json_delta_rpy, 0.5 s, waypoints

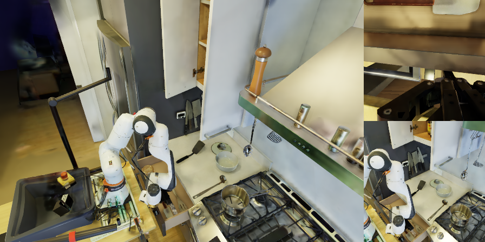R 174 -166 -55, 1 26 -97, 1 -97 -26, 0. Camera -19 -980 1290, 36 72 -59, 89 -45 0

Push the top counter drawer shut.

{"arm": {"position": {"x": 74.9, "y": -0.4, "z": -6.9}, "rotation": {"roll": 3.7, "pitch": -9.2, "yaw": 0.0}}}
